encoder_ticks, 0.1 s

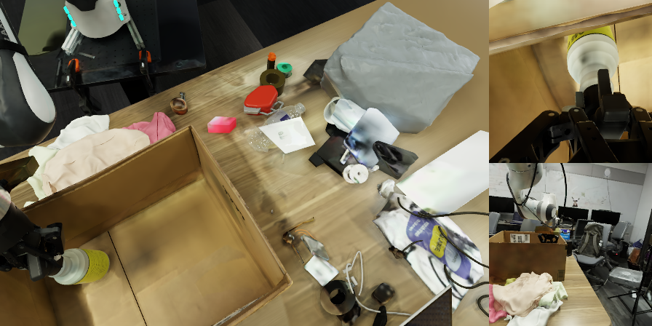R joints -11 41 11 -86 -6 142 -8, 779 -15 211, 26 5 -97, -14 99 1, 31. Camera 931 320 797, -45 8 -89, 17 99 0
1928,2516,2168,1068,1974,3664,1960,31

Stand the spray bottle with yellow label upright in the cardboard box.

1943,2496,2155,1036,1967,3673,1973,60
